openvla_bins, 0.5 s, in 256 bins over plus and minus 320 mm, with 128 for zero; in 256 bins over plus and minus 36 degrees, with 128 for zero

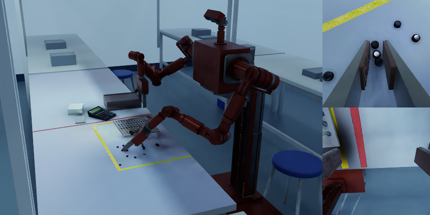R -122 -29 2317, 2 93 37, -32 -35 88, 94. L -182 206 1831, -70 62 36, 17 -33 93, 15. Camera 839, 0 -94 -34

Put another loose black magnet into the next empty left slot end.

128 128 128 128 128 128 255 128 129 128 127 127 127 5
